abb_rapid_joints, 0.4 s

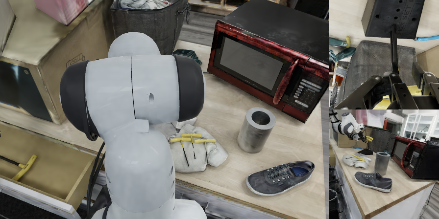R joints 25 6 0 -149 -2 204 0, 559 260 156, 69 32 -65, -42 91 0, 27. Camera -151 -93 854, 62 22 -76, 33 -94 -1
MoveAbsJ [24.8,5.5,-0.4,-148.6,-1.8,204.2,0.3], vmax, fine, tool0;
g_MoveTo 27.2;

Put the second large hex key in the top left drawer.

MoveAbsJ [24.1,13.4,-0.4,-142.3,-2.2,205.9,0.5], vmax, fine, tool0;
